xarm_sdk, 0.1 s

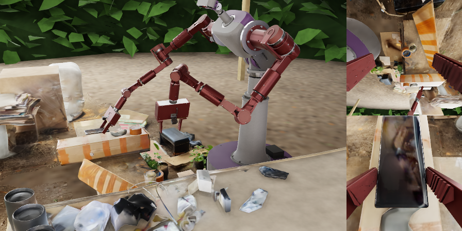R 726 -497 175, 61 2 -79, 5 -100 2, 73. L 480 196 413, 1 -25 -97, 100 1 1, 91. Camera 997 1680 1058, -32 -88 -34, -94 34 0
right.set_servo_cartesian([726.4, -496.7, 174.9, 178.8, -37.4, 3.6])
right.set_gripper_position(671)
left.set_servo_cartesian([479.5, 195.6, 413.2, 179.6, 14.4, 90.6])
left.set_gripper_position(841)

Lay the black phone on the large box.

right.set_servo_cartesian([727.8, -497.4, 153.0, 180.0, -37.2, 1.5])
right.set_gripper_position(564)
left.set_servo_cartesian([479.6, 195.5, 413.3, 179.7, 14.4, 90.7])
left.set_gripper_position(846)
